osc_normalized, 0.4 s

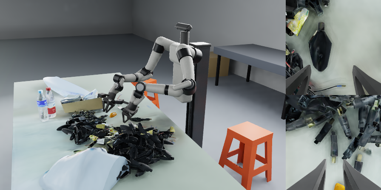R 560 -32 73, 47 26 -84, 49 -87 1, 24. L 465 165 78, 31 -23 -92, -65 -76 -3, 61. Camera 903 1706 830, -32 -88 -34, -94 34 0

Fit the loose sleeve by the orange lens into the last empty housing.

[0.000, 0.000, 0.000, 0.000, 0.000, 0.000, 0.44, 0.070, 0.023, -0.011, 0.078, -0.043, -0.030, -0.38]
